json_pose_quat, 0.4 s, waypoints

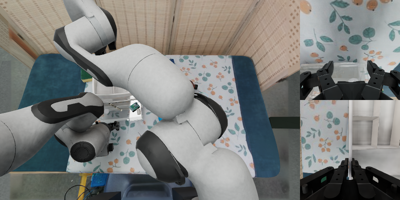R 663 144 248, 1 0 -100, -100 -4 -1, 6. L 414 160 86, 50 2 -87, -3 100 0, 65. Camera 189 -43 860, 40 -2 -91, -6 -100 -1
{"right": {"position": [0.663, 0.144, 0.248], "rotation": [0.003, -0.720, 0.694, -0.006], "gripper": 0.006}, "left": {"position": [0.414, 0.160, 0.086], "rotation": [0.258, -0.017, 0.966, 0.004], "gripper": 0.065}}

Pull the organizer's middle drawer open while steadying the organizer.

{"right": {"position": [0.660, 0.144, 0.239], "rotation": [-0.003, -0.720, 0.694, 0.001], "gripper": 0.000}, "left": {"position": [0.384, 0.160, 0.084], "rotation": [0.255, -0.020, 0.967, 0.005], "gripper": 0.050}}
